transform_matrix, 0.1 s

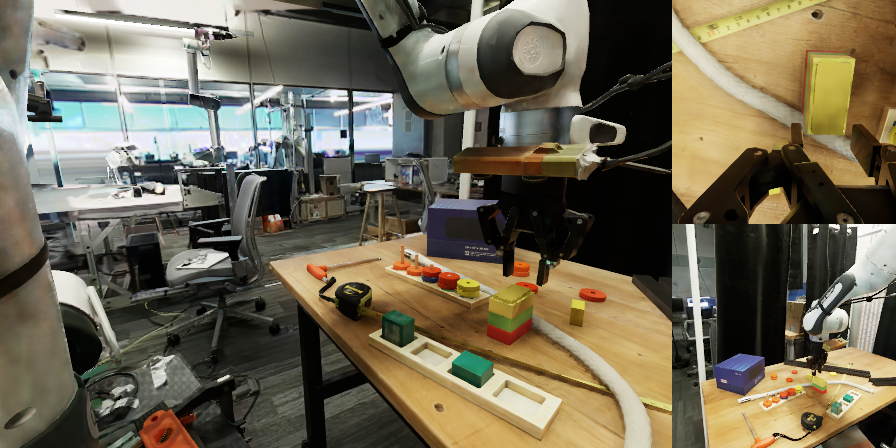R 546 -147 86, 0 0 -100, 4 100 0, 38. Camera 61 -307 261, 64 74 -21, 75 -66 -3
matrix: -0.999 0.043 0.003 0.546 0.043 0.999 0.000 -0.147 -0.003 0.000 -1.000 0.086; gripper: 0.038

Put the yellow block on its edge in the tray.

matrix: -0.997 -0.079 -0.008 0.586 -0.079 0.997 0.001 -0.175 0.008 0.002 -1.000 0.091; gripper: 0.035
